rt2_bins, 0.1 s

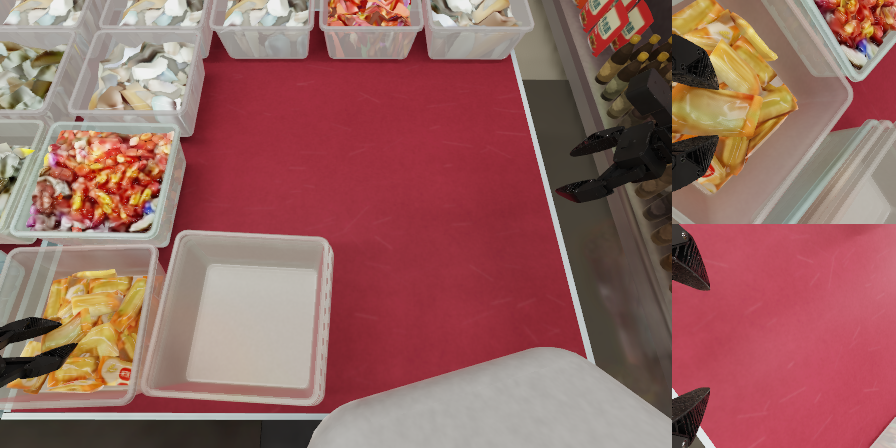R 548 -371 217, 25 44 -87, 86 -50 -1, 92. L 252 553 138, 43 -34 -84, -67 -74 -4, 44. Camera 152 62 855, 41 0 -91, 0 -100 0

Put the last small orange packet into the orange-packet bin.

0 128 128 128 128 128 128 0 128 128 115 127 128 128 150
